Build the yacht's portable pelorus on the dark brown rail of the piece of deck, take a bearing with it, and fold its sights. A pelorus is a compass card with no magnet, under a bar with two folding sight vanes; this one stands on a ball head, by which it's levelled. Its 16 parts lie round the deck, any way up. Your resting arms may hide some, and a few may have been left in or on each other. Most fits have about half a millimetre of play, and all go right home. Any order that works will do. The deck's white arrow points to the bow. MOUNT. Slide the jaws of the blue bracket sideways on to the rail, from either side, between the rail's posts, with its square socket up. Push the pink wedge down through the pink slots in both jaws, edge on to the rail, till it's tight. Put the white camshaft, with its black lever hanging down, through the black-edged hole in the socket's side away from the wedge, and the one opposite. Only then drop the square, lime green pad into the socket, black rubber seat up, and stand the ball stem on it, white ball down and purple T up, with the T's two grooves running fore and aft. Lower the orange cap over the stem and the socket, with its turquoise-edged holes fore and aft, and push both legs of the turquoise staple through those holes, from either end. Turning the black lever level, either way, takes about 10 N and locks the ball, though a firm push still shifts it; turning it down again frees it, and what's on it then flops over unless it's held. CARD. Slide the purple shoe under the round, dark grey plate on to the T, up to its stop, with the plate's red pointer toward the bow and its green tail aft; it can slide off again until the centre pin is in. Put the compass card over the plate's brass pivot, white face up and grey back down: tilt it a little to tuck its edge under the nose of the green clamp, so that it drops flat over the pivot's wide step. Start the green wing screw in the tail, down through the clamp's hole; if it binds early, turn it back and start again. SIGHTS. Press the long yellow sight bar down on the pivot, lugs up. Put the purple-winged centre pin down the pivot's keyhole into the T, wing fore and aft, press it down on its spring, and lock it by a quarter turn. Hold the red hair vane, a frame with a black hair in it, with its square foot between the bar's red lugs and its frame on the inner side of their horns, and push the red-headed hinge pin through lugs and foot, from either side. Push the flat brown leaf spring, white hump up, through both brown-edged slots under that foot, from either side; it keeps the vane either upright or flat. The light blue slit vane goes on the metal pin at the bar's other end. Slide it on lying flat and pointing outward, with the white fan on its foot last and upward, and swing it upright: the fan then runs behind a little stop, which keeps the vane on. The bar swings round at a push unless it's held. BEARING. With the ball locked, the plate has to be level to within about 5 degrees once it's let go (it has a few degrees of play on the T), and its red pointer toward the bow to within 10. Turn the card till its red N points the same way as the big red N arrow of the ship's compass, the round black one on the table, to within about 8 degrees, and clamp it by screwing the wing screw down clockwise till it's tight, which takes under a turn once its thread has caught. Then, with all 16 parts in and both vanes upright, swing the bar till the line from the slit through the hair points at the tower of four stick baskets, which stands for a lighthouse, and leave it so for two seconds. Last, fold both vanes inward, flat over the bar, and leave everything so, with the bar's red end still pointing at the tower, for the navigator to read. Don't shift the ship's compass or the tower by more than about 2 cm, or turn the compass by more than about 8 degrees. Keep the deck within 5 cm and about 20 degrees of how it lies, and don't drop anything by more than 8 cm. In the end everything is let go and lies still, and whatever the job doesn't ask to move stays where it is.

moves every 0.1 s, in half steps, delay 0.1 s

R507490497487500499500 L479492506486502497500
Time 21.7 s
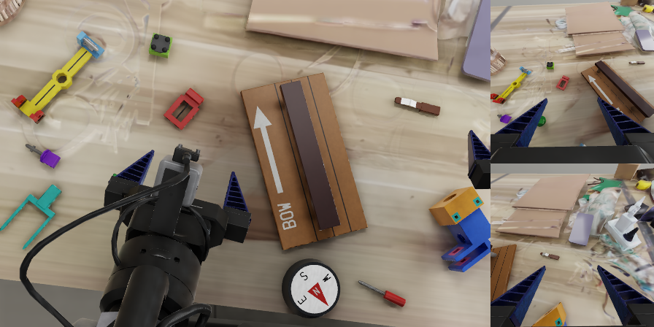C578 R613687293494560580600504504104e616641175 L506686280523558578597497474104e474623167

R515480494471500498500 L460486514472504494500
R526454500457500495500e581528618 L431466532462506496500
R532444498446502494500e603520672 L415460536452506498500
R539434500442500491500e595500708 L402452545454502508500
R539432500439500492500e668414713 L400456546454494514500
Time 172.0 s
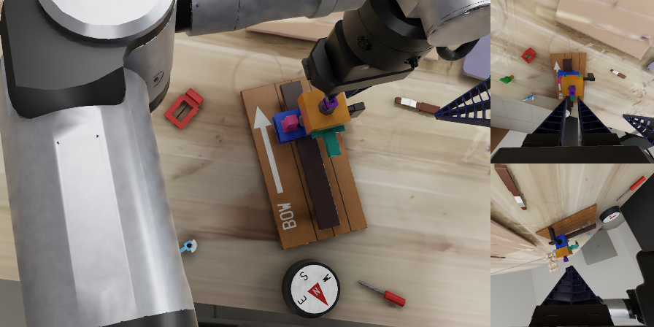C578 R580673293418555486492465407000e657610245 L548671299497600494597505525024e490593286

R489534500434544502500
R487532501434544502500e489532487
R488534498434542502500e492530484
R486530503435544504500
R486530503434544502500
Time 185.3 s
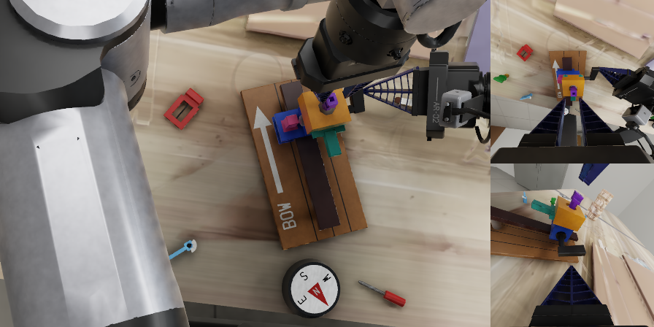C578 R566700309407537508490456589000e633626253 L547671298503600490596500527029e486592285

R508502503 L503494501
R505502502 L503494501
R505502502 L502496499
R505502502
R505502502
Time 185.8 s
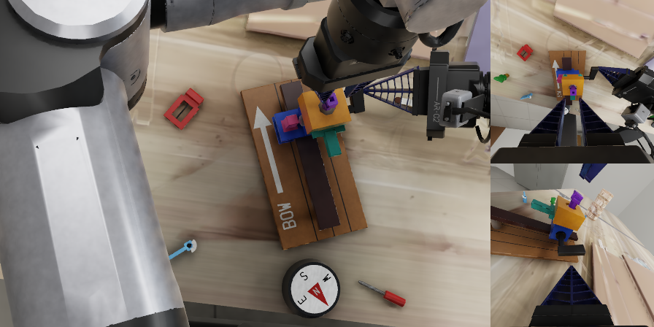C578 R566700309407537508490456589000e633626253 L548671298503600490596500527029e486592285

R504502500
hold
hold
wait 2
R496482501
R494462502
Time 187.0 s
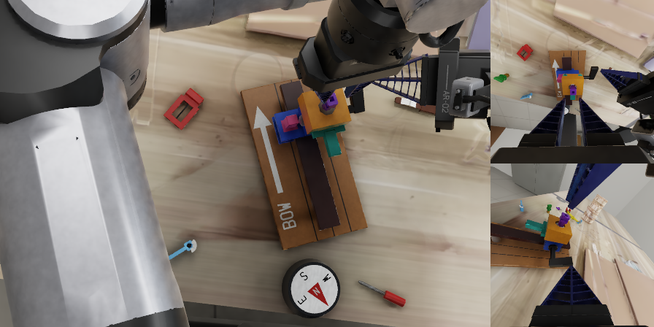C578 R564689310408537509491456589000e644620251 L548671298503600490596500527029e486592285

R483504494
R490508497
R490510497
R496512500
R495512498
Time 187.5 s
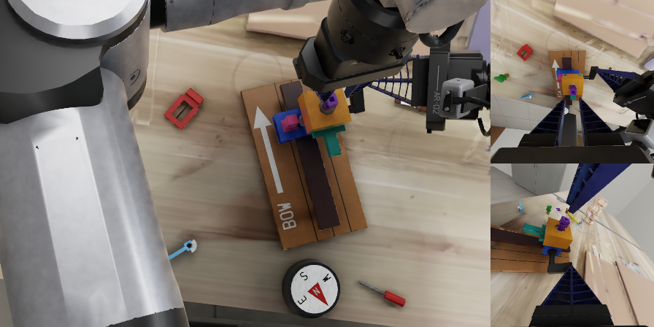C578 R562690310408537509491456589000e643620251 L548671298503600490596500527029e486592285

R496514500
R496514500
R496514500
R497512497
R497508497
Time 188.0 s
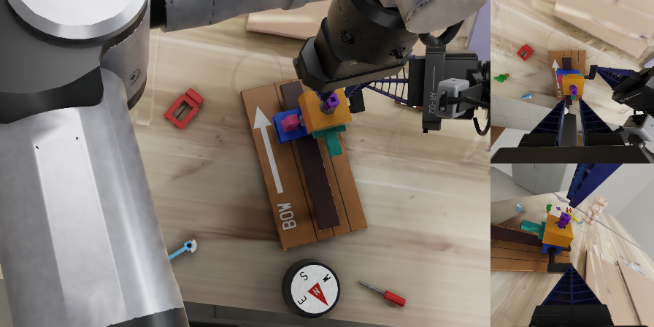C578 R561692310407537509491455589000e641621252 L548671298503600490596500527029e486592285

R496504495
R496504495
R498504494
R499504496
R499504496
R499504496
R499504496
R499504498
R499506498
R499508498
R499508498
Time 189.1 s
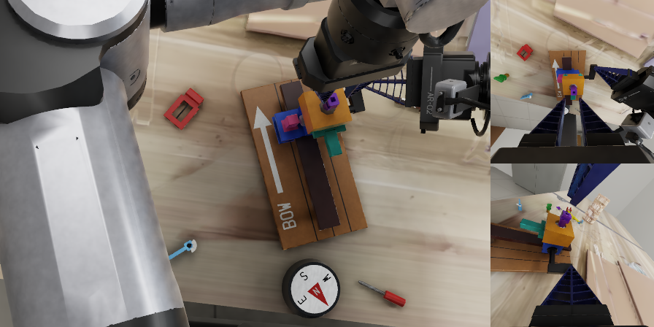C578 R561692310408537509491456589000e640622252 L548671298503600490596500527029e486592285

R501508497
R501504497
R501504497
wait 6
R506482498 L499478475484486493500
R511462496 L495456450468470489500
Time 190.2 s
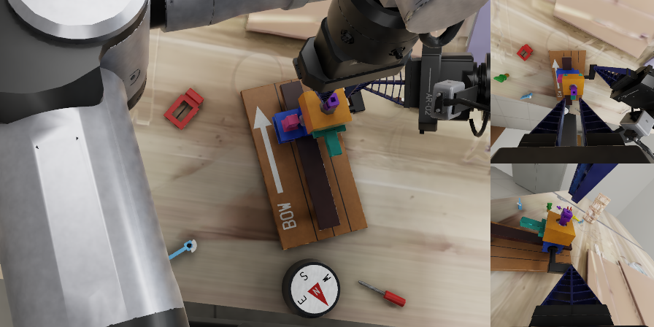C578 R561693310408537508490456589000e640621252 L548670297504599488596500529029e484592285

R546454486503496492500 L493450445463464487500
R574460475506490487500 L494450442462464485500
R599480463508488482500 L495472465479480491500
R606494454508486477500 L497494493495496498500
R611502449508484476535
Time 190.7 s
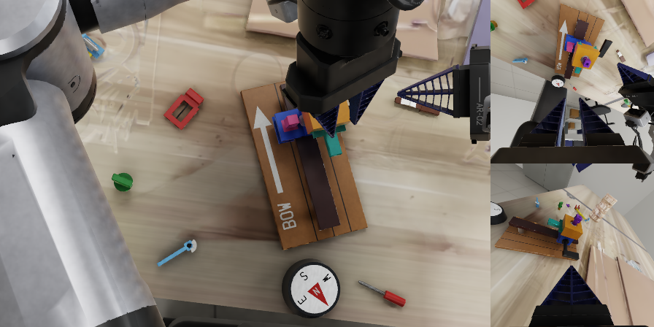C578 R578687303412547504479454587000e654611248 L546659286519592466586501551029e475592283

R610500452508484477535
R611500454510484477525
R613502453510486477507
R611502449508486477500e536462456
R611502449508486476500
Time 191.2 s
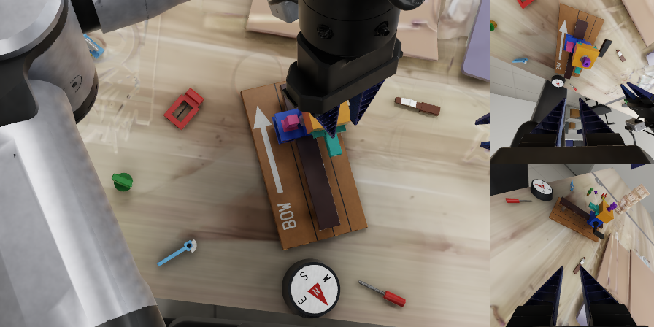C578 R607689290425566496457455578034e665598239 L547660286519592466586501551029e475592283

R610500457508486477500
R610500457508486477500
R612504451508486476500
R612502451508486476500
R612502451508486477500
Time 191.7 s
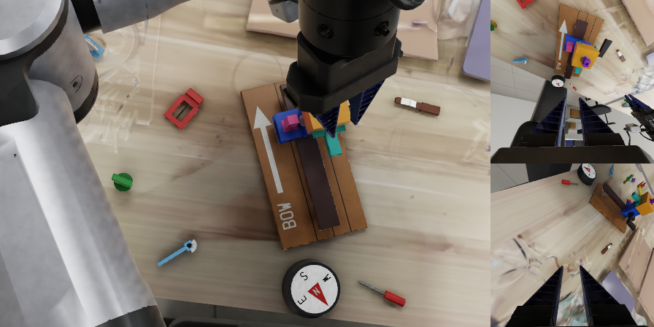C578 R636691277442581492437462568034e672589229 L547660286519592466586501551029e475592283

R612504451508486477500
R615504452508486476500
R615504454509488475500
R615504454509488475500
R614504451508486476500
